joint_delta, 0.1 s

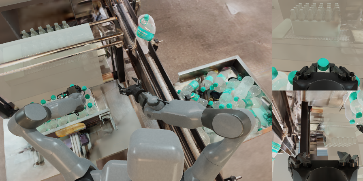R joints 88 73 -108 119 -29 -13 -24, 540 105 323, 76 51 -40, -56 83 0, 89. L joints 103 47 -37 -101 -149 -17 -36, 615 477 120, 72 41 -56, 50 -87 0, 30. Camera -127 5 1296, 53 3 -85, 6 -100 0

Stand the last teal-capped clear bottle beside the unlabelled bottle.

R500500500500500500500501 L499501502491501493496470
